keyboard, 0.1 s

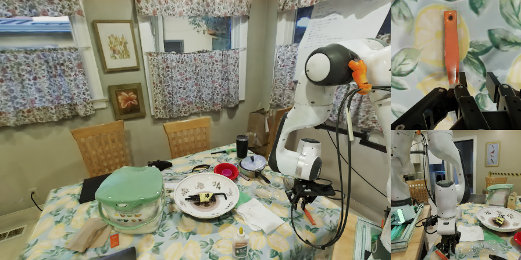R 448 685 703, 1 100 1, -100 1 8, 31. Camera 711, -2 36 93, 100 6 0

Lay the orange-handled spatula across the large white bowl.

> d8 r4 s3 q1 x1
